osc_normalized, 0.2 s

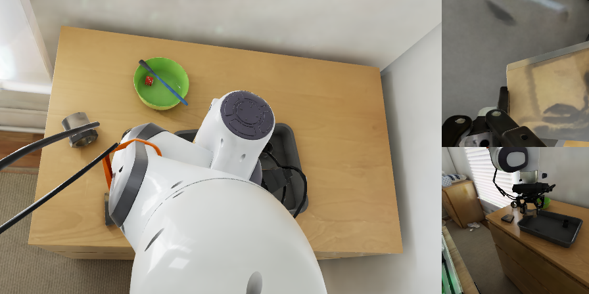R 484 -123 73, 0 0 -100, -54 84 0, 66. Camera 287 4 850, 32 -20 -93, 4 -97 23

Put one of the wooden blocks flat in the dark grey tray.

[0.052, -0.144, 0.002, -0.004, 0.000, -0.228, 0.40]
